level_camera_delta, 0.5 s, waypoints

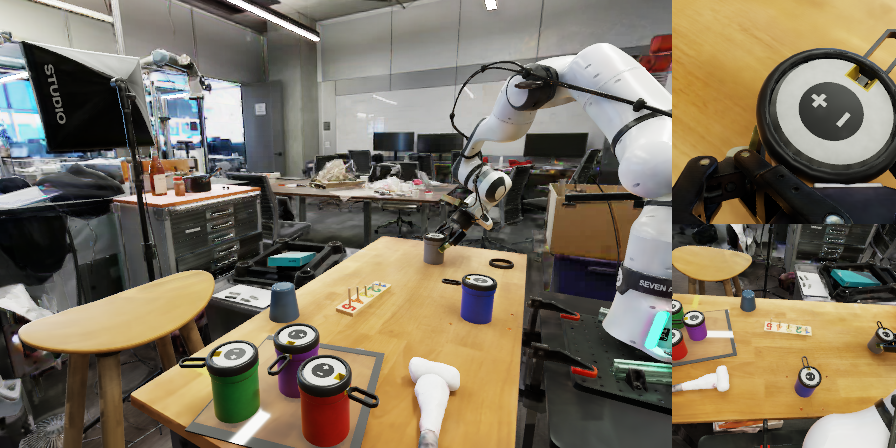R 356 371 1188, -70 71 -10, -14 0 99, 75. Camera 426, 0 23 97, 100 1 0

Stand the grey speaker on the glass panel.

R492463488500500500460
